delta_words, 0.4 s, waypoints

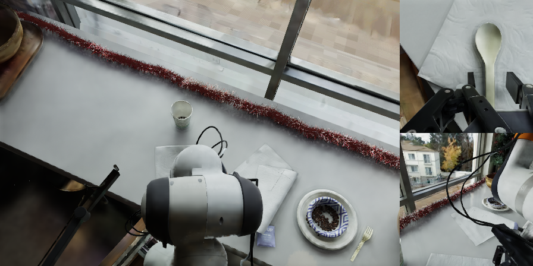R -55 1248 330, -21 90 38, 86 -1 50, 44. Camera 1270, 1 89 45, 100 -1 0

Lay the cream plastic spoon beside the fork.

R down 2 away 1 tipleft 1 close 1
